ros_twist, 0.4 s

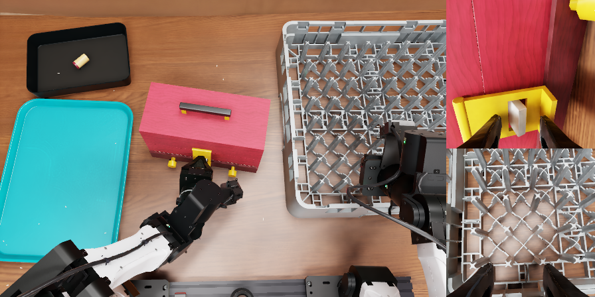R 237 -265 215, 55 -3 -83, -6 -100 0, 32. L 283 79 81, 85 -10 -52, -51 8 -85, 26. Camera 32 36 907, 33 -1 -94, -2 -100 1

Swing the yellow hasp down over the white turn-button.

right_twist: {linear: {x: 0.000, y: 0.000, z: 0.000}, angular: {x: 0.00, y: 0.00, z: 0.00}}
right_gripper: {position: 0.033}
left_twist: {linear: {x: 0.015, y: -0.008, z: 0.010}, angular: {x: -0.01, y: -0.04, z: -0.01}}
left_gripper: {position: 0.026}
